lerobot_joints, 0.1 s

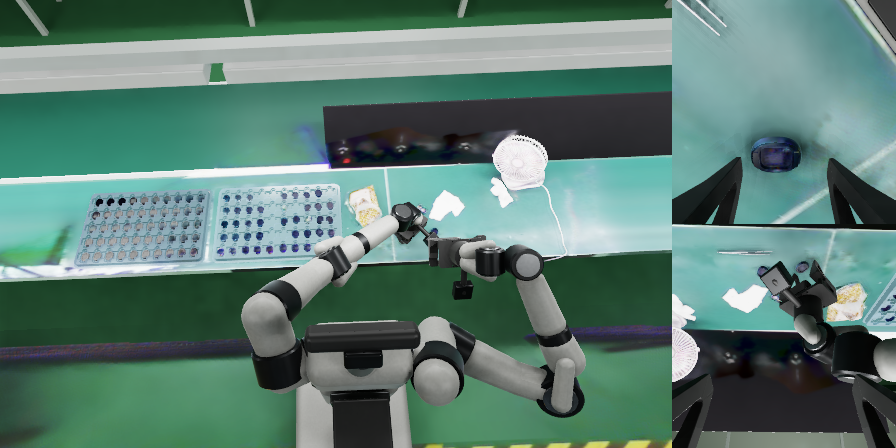R joints 51 77 110 -142 14 -69 -85, 279 -248 323, 56 1 -83, -3 100 -1, 89. L joints -36 -29 -53 -36 -63 5 -75, 455 -197 20, -1 1 -100, -69 72 1, 53. Camera -137 31 1280, 46 1 -89, -3 -100 -2
{"right_j1.pos": 51.2, "right_j2.pos": 77.2, "right_j3.pos": 110.4, "right_j4.pos": -142.3, "right_j5.pos": 14.4, "right_j6.pos": -68.7, "right_j7.pos": -84.6, "right_grip.pos": 99, "left_j1.pos": -35.9, "left_j2.pos": -29.2, "left_j3.pos": -53.3, "left_j4.pos": -36.0, "left_j5.pos": -62.8, "left_j6.pos": 5.4, "left_j7.pos": -75.3, "left_grip.pos": 59}

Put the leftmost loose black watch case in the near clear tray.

{"right_j1.pos": 51.2, "right_j2.pos": 77.2, "right_j3.pos": 110.4, "right_j4.pos": -142.3, "right_j5.pos": 14.4, "right_j6.pos": -68.7, "right_j7.pos": -84.6, "right_grip.pos": 99, "left_j1.pos": -35.3, "left_j2.pos": -29.6, "left_j3.pos": -52.7, "left_j4.pos": -35.5, "left_j5.pos": -63.7, "left_j6.pos": 4.4, "left_j7.pos": -73.9, "left_grip.pos": 60}
